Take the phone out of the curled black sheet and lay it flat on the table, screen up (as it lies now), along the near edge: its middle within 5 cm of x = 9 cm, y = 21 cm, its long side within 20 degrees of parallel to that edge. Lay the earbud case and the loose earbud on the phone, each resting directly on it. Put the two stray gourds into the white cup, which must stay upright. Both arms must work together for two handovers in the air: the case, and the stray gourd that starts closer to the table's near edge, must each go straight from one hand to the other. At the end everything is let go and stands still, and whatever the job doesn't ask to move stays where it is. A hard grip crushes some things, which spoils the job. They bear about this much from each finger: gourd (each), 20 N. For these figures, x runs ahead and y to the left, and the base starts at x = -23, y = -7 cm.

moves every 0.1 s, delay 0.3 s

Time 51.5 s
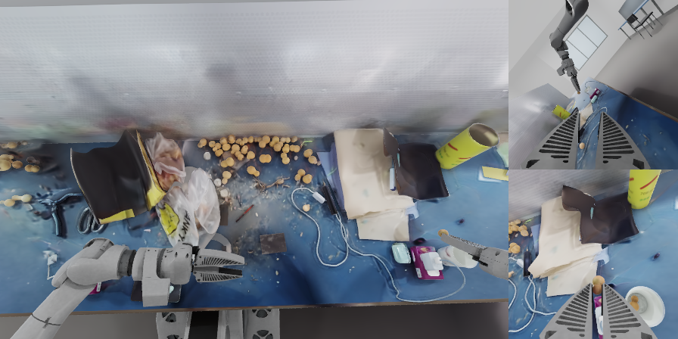C564 R635666274491588547597519483015e582597183 L492657255598518497484575436035e371626190 E500539

R527504482496505493500
R517511484495503496500
R510505491498502498500
R504499499
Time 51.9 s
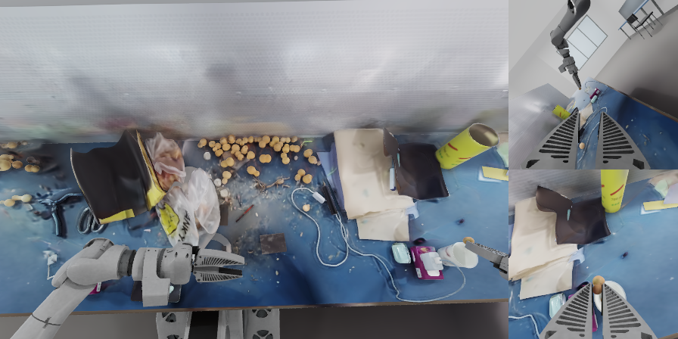C564 R651666267508589545597504474015e583597180 L492657255598518497484575436035e371626190 E500539

hold
hold
hold
hold
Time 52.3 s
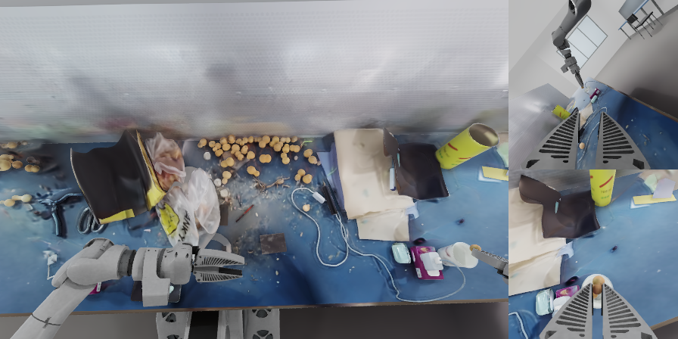C564 R655668264512590542596500472015e583598180 L492657255598518497484575436035e371626190 E500539

R500503500
R500507500
R499515500
R499521500
R499523499
R498521500
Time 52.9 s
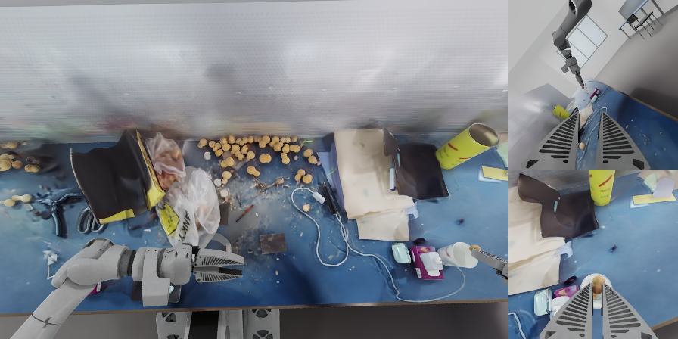C564 R655670264512590542596500472015e583599179 L492657255598518497484575436035e371626190 E500539

R498517501
R498513500
R498508501
R499506501
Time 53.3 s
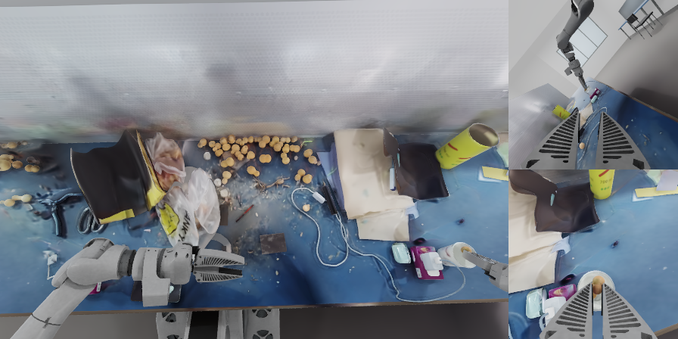C564 R655678263512590542596500472015e582602179 L492657255598518497484575436035e371626190 E500539

R499503501
hold
R499500501500500500505e497505504
R499500502500500500505e496505504
